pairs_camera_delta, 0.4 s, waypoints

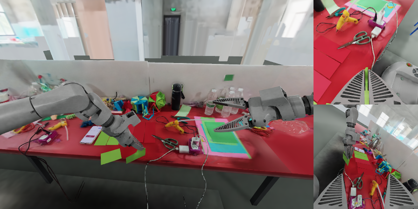R 241 44 517, -79 17 60, 20 -84 50, 119. L -80 217 644, 44 63 63, 49 43 -76, 8. Base. Camera 612, -1 -87 -50

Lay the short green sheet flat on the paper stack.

R: rotation rx=+0.1 ry=+0.1 rz=+0.0 | L: position x=-1 y=-3 z=-2 rotation rx=+0.1 ry=-0.1 rz=+0.0 grip=-8 | base forward=+0 left=+0 turn_left=+0.0
